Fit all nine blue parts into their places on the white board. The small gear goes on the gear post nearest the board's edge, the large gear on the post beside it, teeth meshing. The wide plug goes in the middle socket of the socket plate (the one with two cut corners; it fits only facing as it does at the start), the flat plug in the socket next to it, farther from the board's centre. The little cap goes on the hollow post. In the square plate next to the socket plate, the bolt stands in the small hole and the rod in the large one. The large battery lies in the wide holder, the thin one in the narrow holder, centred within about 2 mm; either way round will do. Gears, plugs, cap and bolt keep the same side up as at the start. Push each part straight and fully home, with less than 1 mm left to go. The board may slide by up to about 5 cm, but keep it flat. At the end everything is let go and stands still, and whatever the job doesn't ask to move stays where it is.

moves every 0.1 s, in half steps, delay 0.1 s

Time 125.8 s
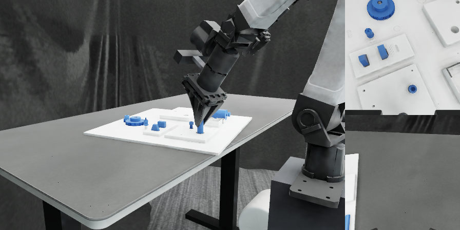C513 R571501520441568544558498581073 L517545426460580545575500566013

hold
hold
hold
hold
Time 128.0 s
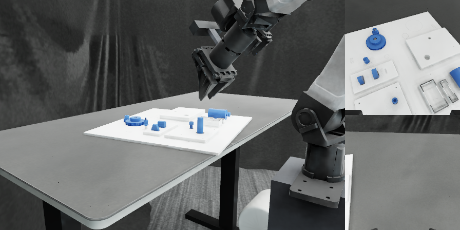C513 R573501524442568545560498580073 L521529432452566558576499565031

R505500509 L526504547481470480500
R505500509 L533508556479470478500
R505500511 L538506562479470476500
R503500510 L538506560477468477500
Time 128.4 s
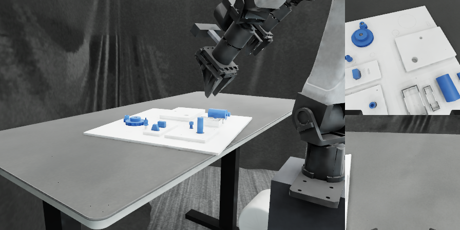C513 R575501526442568545560498580073 L527529446455575548570496571031

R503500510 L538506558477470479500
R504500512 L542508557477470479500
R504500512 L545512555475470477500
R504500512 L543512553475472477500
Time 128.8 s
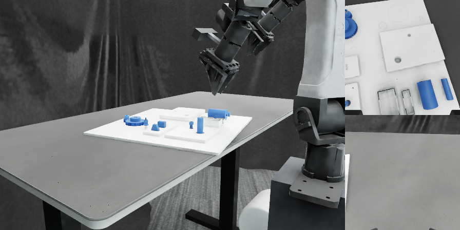C513 R576501527442568545560498580073 L532529457459583539563494577031

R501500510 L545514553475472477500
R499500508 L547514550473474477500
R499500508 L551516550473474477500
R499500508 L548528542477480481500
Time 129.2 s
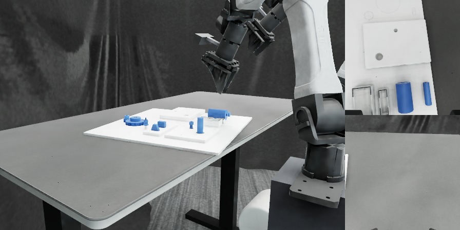C513 R577501529442568545560498580073 L538530470465589528554495584031

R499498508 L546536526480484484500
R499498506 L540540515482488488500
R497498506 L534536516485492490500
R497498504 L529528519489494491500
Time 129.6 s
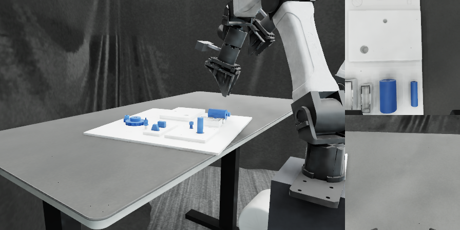C513 R578501530442568545559498580073 L543533477468593519547498588031

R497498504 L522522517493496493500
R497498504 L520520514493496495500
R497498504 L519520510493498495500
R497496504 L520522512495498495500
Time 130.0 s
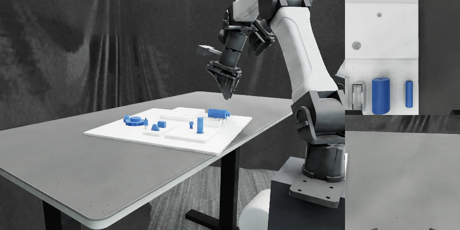C513 R578502530441568544559499581073 L545536480470594516544499590031

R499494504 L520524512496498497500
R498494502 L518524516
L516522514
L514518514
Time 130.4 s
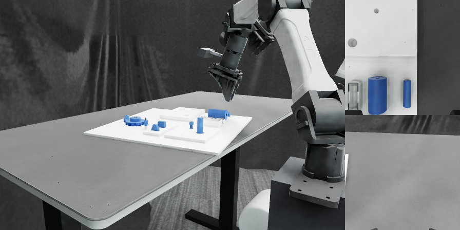C513 R578501531440568543558499581073 L546538481471594515544499590031

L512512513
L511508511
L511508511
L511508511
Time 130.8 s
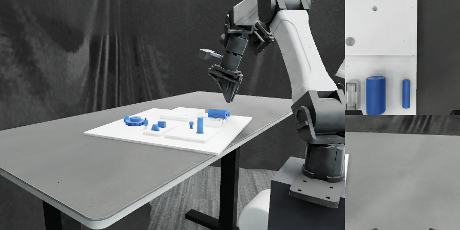C513 R577501531440568543558499581073 L547539481471595515544500590031

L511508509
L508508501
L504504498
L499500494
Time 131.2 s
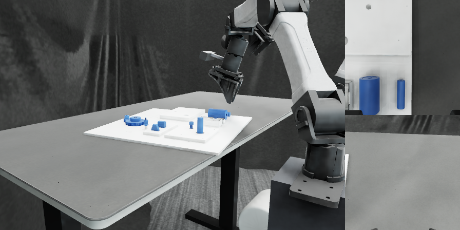C513 R577501531440568543558499581073 L548540483471595515544499590031

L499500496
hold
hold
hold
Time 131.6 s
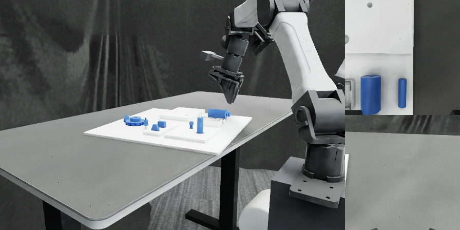C513 R578501531440568543558499581073 L548540482471595514544500590031

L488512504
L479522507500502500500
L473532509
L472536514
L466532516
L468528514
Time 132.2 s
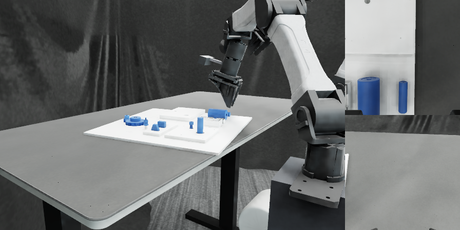C513 R578501530440568543558499581073 L547544483472595512543502590031

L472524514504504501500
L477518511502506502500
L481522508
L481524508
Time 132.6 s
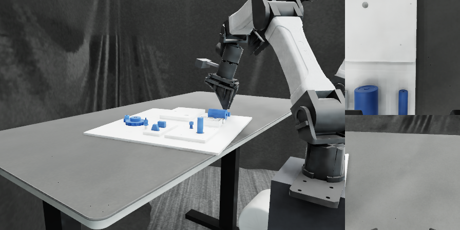C513 R578501530440568543558499581073 L545546484472595512543501590031

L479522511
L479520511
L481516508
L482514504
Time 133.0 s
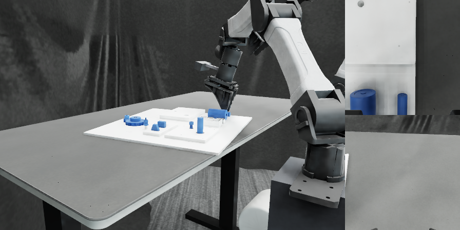C513 R578501530440568543558499581073 L545548484472595512544501590031

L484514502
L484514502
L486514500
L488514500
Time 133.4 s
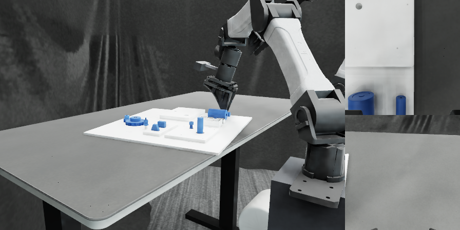C513 R578501530440568543558499581073 L544549485472595513545500590031

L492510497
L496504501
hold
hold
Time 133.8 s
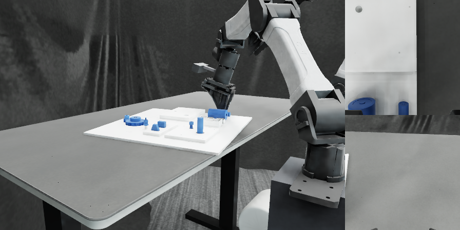C513 R578501530440568543558499581073 L542550485472595514545501589031

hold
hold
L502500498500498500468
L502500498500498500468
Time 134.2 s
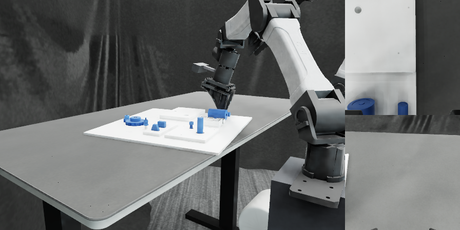C513 R578501530440568543558499581073 L542550485472595514545501589025

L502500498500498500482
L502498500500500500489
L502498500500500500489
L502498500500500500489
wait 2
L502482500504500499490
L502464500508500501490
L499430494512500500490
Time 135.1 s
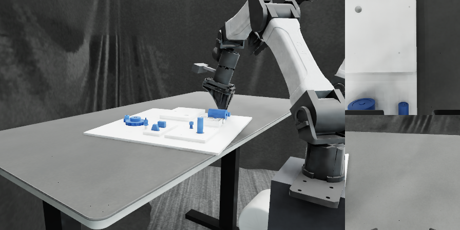C513 R578501530440568543558499581073 L542550485472595514545501589012

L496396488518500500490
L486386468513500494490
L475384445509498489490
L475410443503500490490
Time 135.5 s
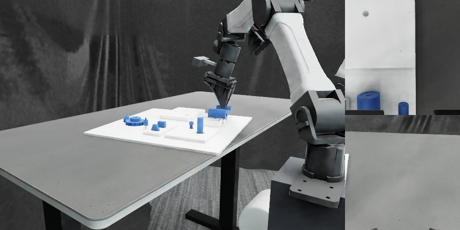C513 R578501530440568543558499581073 L542543483473595518545496589012

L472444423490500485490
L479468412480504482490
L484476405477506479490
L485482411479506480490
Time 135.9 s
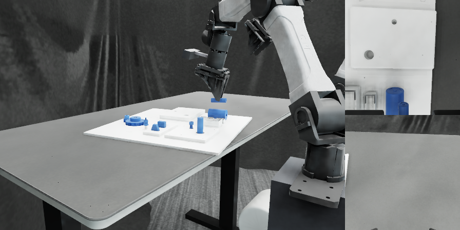C513 R578501530440568543558499581073 L536537475480597514542496591012

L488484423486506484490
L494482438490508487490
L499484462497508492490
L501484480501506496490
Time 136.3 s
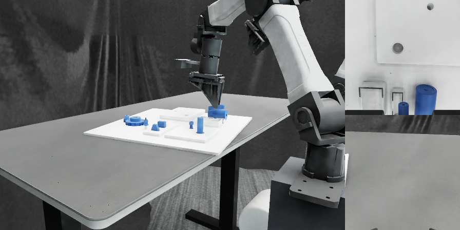C513 R578501530440568543558499581073 L534541464489599503542502591012

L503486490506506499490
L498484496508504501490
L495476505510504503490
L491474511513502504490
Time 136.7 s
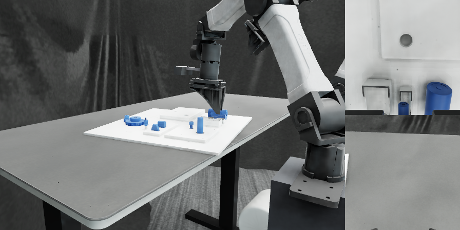C513 R578501530440568543558499581073 L535545460492600498544505590012

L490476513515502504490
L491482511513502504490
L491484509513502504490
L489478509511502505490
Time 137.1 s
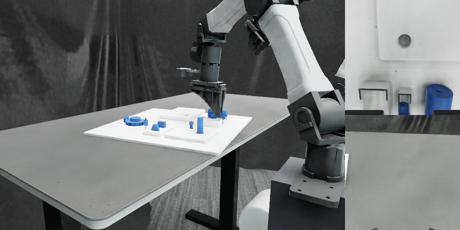C513 R578501530440568543558499581073 L535547461492600499544504590012

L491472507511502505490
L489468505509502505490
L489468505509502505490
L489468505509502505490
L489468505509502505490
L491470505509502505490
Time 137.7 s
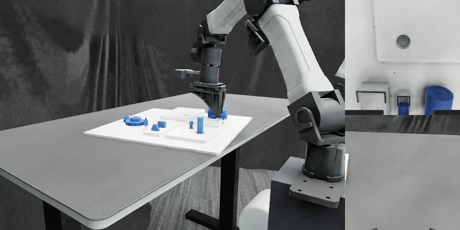C513 R578501530440568543558499581073 L535547461492600500544503590012

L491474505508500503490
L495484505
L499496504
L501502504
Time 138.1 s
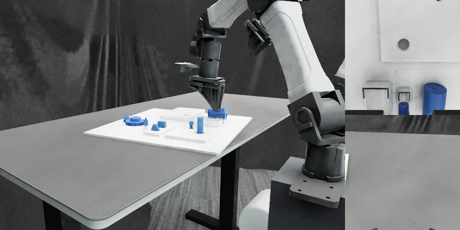C513 R578501530440568543558499581073 L534543461491599504544500590012

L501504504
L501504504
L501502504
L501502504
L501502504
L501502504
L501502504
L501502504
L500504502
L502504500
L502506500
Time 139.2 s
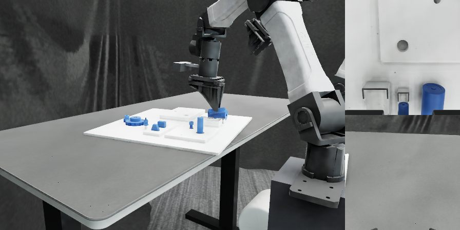C513 R578501530440568543558499581073 L533543462490599505544500590012

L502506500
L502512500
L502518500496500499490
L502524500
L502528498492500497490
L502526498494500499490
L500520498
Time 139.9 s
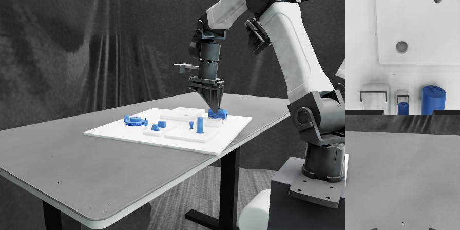C513 R578501530440568543558499581073 L533545462491599504544500590012

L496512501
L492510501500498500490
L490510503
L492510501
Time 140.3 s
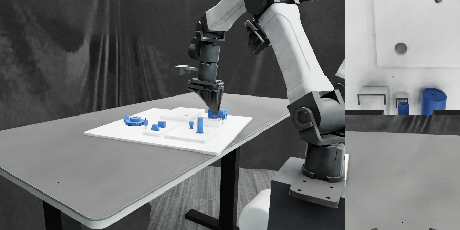C513 R578501530440568543558499581073 L533545463490599504544500590012

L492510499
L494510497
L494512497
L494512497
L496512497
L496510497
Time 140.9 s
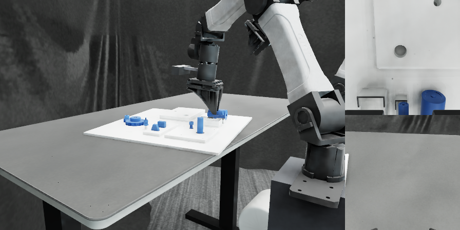C513 R578501530440568543558499581073 L532546463490599505544500590012

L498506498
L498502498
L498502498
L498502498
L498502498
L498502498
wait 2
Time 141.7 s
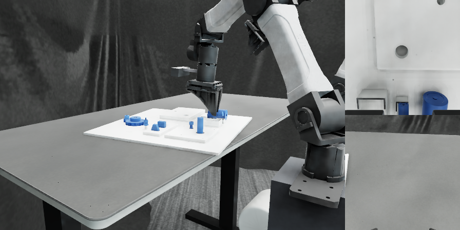C513 R578501530440568543558499581073 L532547463491600504543500590012

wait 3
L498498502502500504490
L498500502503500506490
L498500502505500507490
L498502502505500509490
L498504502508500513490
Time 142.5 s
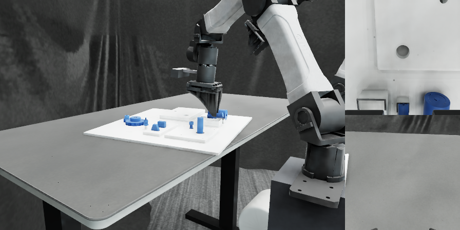C513 R578501530440568543558499581073 L532547462492600503543501590012

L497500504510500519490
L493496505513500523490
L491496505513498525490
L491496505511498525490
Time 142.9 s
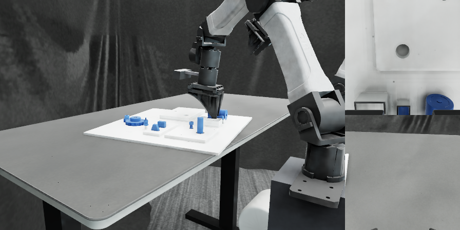C513 R578501530441568543558499581073 L533549462489599505544500590012

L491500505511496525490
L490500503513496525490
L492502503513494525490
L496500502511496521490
